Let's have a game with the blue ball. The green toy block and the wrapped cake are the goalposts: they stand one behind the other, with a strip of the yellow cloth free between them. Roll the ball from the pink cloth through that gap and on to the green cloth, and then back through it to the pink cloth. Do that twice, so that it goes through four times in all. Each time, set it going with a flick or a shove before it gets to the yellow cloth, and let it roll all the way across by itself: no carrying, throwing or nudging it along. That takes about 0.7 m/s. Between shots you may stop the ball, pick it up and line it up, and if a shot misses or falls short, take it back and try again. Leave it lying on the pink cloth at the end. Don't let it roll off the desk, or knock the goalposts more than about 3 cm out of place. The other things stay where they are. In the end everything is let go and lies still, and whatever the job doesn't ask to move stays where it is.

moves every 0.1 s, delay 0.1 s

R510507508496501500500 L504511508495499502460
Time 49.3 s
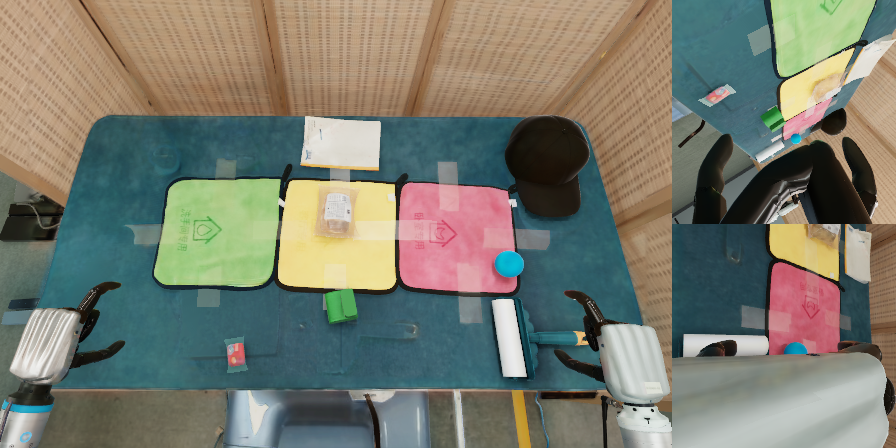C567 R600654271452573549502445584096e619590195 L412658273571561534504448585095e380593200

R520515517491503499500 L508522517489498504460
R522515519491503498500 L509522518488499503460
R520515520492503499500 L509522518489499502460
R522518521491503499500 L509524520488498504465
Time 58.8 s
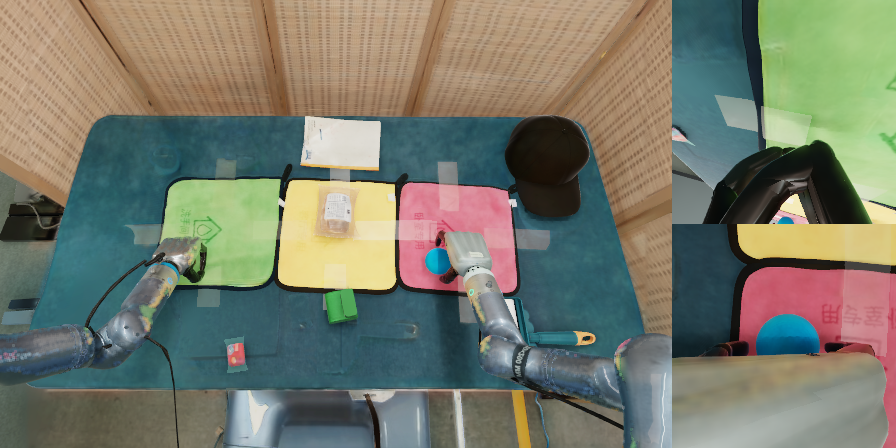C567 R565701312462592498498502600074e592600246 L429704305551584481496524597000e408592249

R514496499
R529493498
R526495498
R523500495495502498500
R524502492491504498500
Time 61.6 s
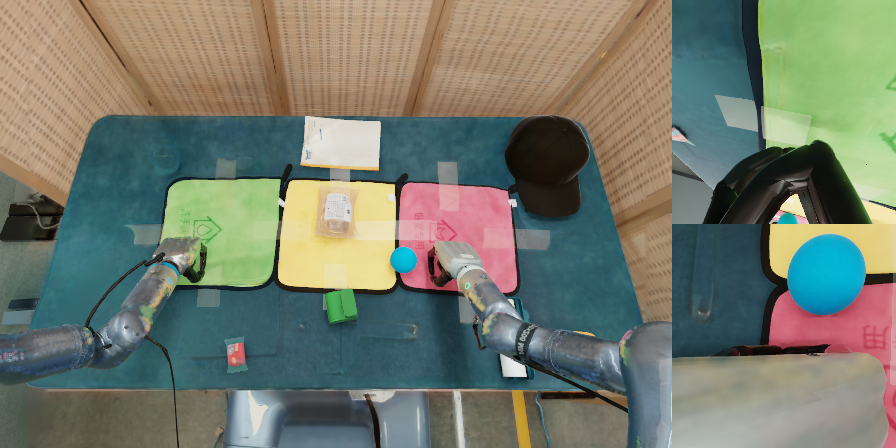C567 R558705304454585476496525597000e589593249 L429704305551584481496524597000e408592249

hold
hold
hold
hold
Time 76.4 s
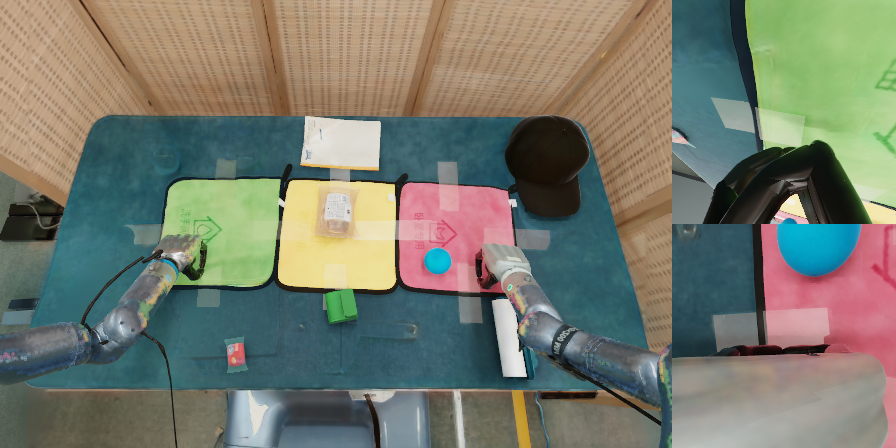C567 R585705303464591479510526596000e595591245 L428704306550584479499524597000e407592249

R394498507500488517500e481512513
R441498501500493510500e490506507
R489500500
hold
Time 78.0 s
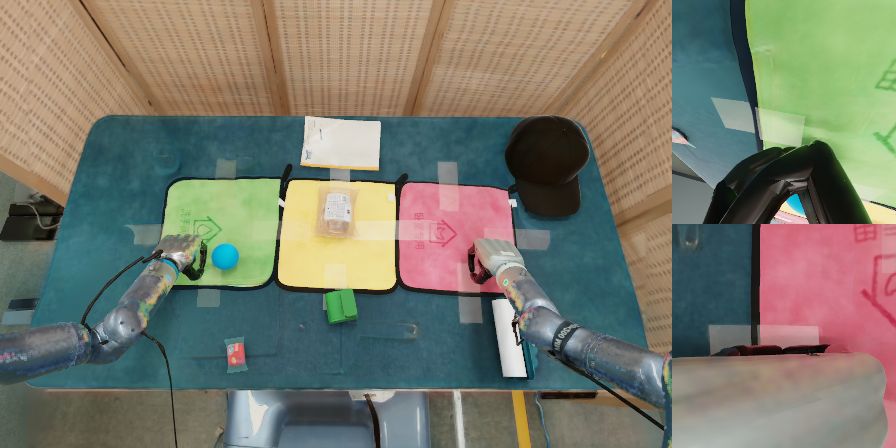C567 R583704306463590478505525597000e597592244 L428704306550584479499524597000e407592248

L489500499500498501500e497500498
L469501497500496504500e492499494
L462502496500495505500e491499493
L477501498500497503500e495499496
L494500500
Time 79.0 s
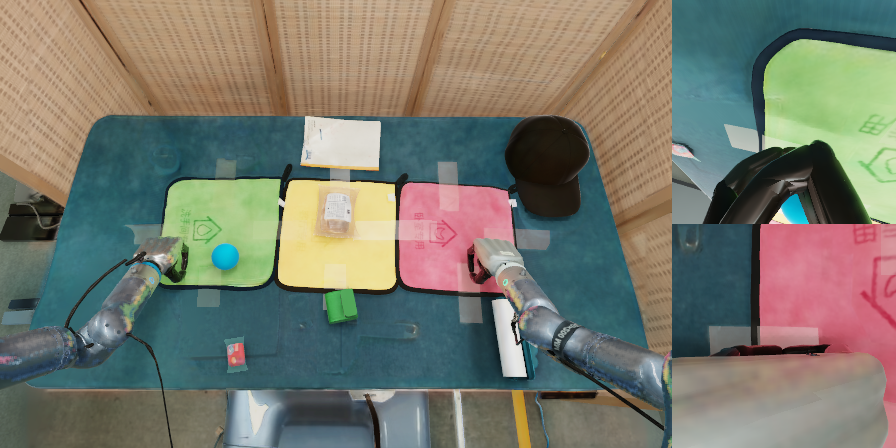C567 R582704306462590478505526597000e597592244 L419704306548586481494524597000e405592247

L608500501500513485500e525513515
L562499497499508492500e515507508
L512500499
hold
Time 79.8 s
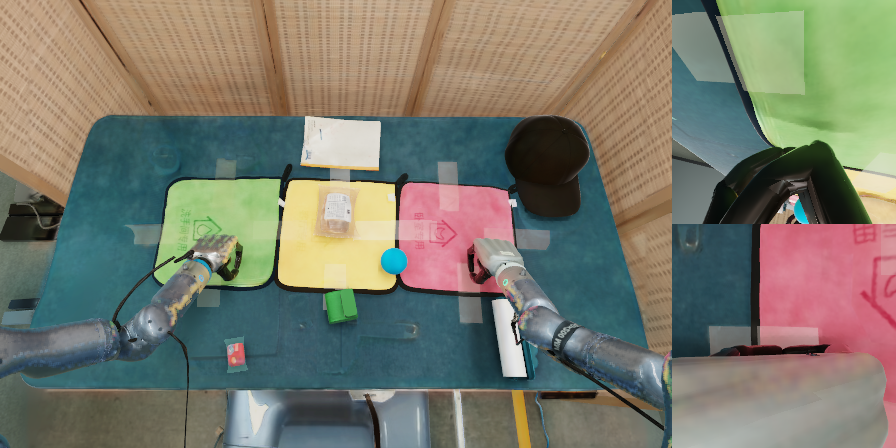C567 R582704306462590478505526597000e597592244 L448704306556579475510524597000e410595250

L470475494510498501500
L462469491511498502540
L466468490510498502540
L468467487510499502540
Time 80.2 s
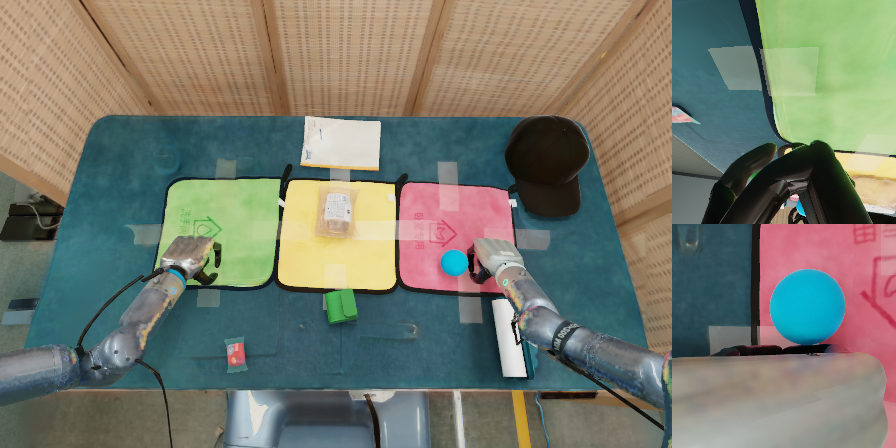C567 R582704306462590478505525597000e597592244 L437695303555582486507512599022e400592243

L469465486511499502540
L470465484511498502540
L471466484511498502533
L472466483511498502518
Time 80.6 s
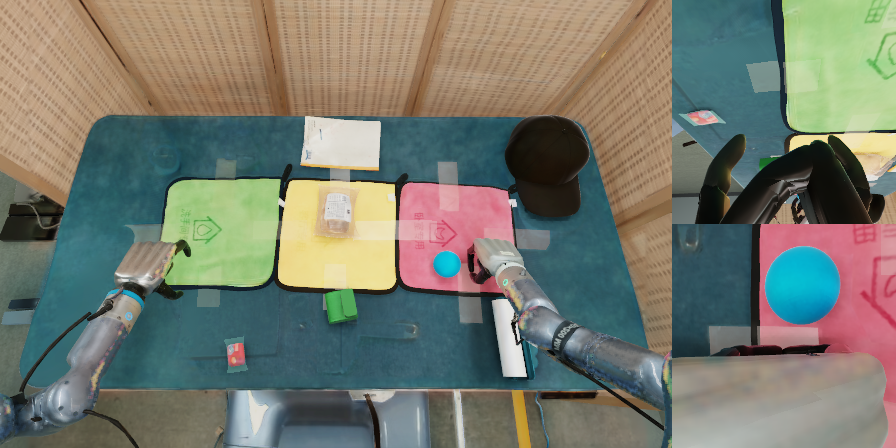C567 R582704306462590478505525597000e597592244 L425680297553585500505497600079e390586230

L473465482511499502508
L485479489506500502500
L495495496
L502500498
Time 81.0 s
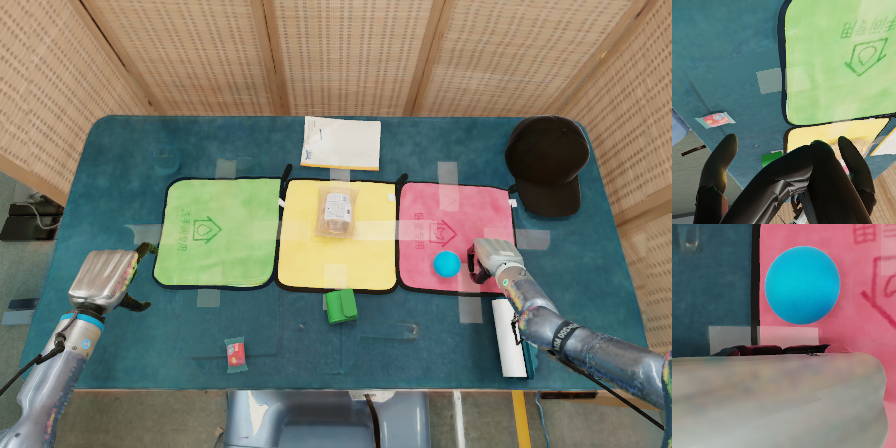C567 R582704306462590478505525597000e597592244 L416670292551585511504485599088e385581220

hold
hold
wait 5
R506486496504499501500
R512472493509498501500
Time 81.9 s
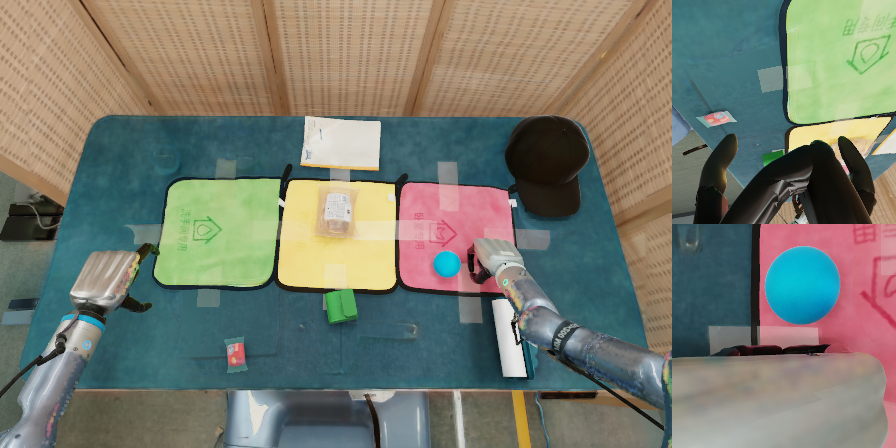C567 R582703305462590479504525597000e598592242 L417670292551585510504486599089e385581220

R520465492511499499540
R518465491511499499540
R516465490511499499540
R516465489511499499540
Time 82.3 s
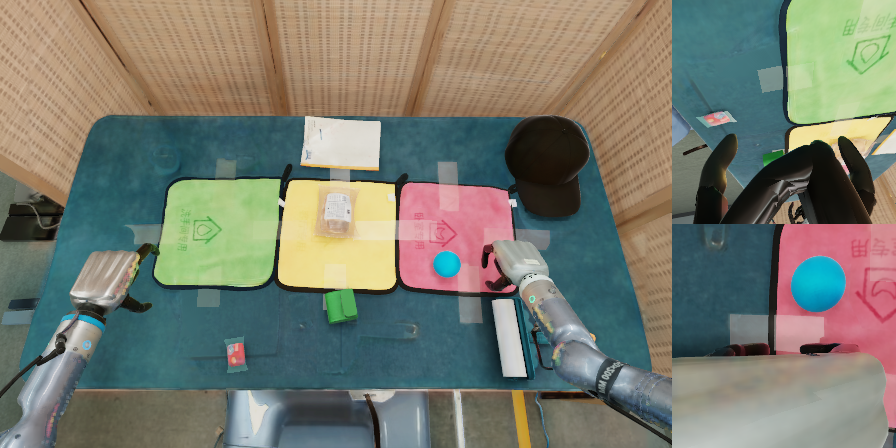C567 R587690301461592491501511599035e608586231 L417670292551585510504486599089e385581220

R514465488511498500540
R514466487511498500534
R514466486511498499520
R513466485511498499509
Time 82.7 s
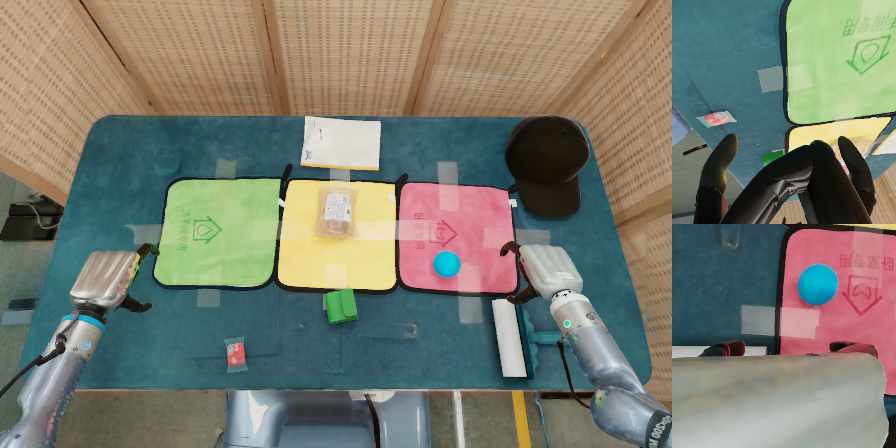C567 R592676296460592504499495600084e614581219 L417670292551585510504486599089e385581220

R508480491506499499505
R504494497
hold
hold
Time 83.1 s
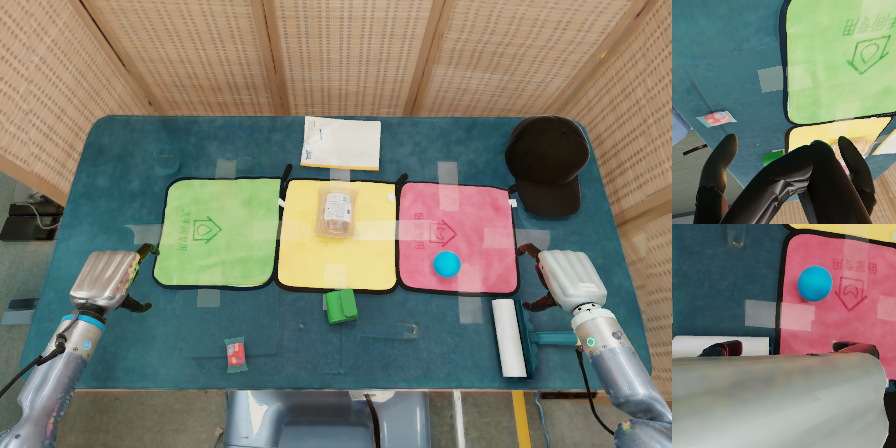C567 R595669293461592510498488599087e616577212 L417670292551585510504486599089e385581220

hold
hold
hold
hold
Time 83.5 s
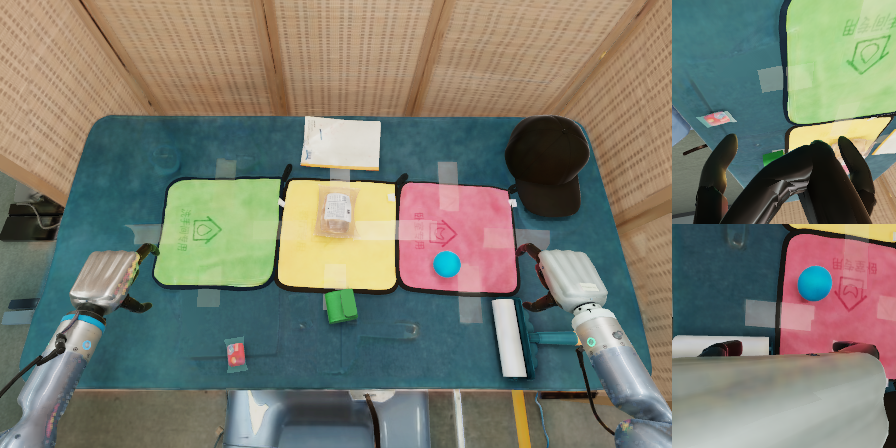C567 R595669293461592510498488599087e616577212 L417670292551585510504486599089e385581220

hold
hold
hold
hold
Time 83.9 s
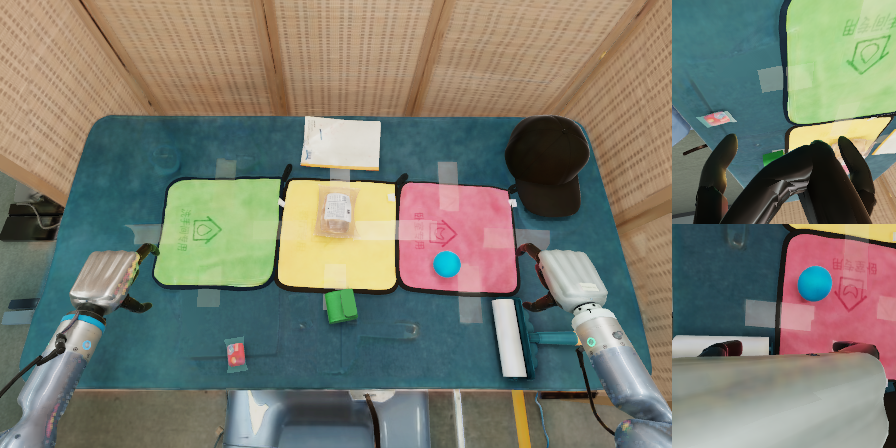C567 R595669293461592510498488599087e616577212 L417670292551585510504486599089e385581220

hold
hold
hold
hold
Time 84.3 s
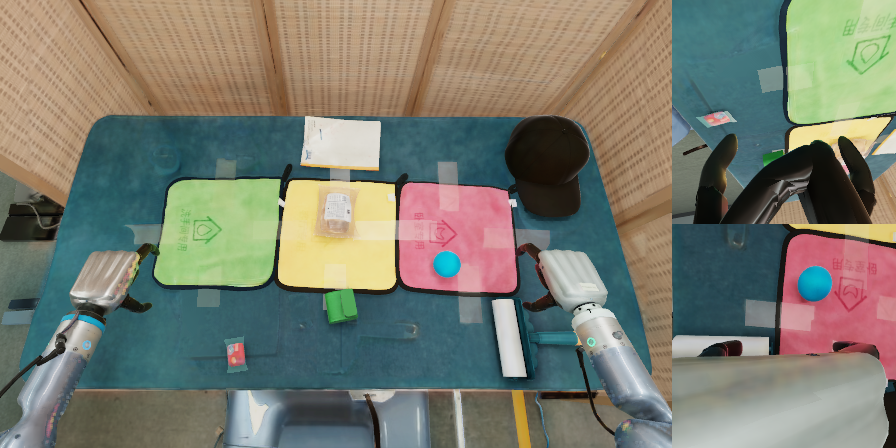C567 R595669293461592510498488599087e616577212 L417670292551585510504486599089e385581220

done
